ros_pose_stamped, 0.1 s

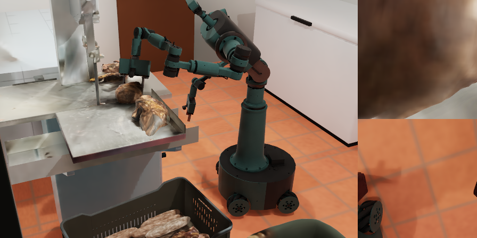R 405 -420 -16, 16 -2 -99, -2 -100 2, 86. L 770 314 540, 13 40 -91, 95 -32 -1, 86. Base. Camera 721 2300 1410, -8 -88 -47, -100 9 0
right_pose: {position: {x: 0.4055, y: -0.4197, z: -0.0159}, orientation: {x: 0.997, y: -0.009, z: 0.082, w: 0.011}}
right_gripper: {position: 0.0860}
left_pose: {position: {x: 0.7702, y: 0.3135, z: 0.5399}, orientation: {x: -0.793, y: -0.569, z: -0.175, w: 0.129}}
left_gripper: {position: 0.0860}
base: {forward: 0.0000, left: 0.0000, turn_left: 0.000}

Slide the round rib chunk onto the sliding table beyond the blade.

right_pose: {position: {x: 0.4055, y: -0.4197, z: -0.0159}, orientation: {x: 0.997, y: -0.009, z: 0.082, w: 0.012}}
left_pose: {position: {x: 0.7731, y: 0.3235, z: 0.5398}, orientation: {x: -0.793, y: -0.569, z: -0.175, w: 0.129}}
left_gripper: {position: 0.0856}
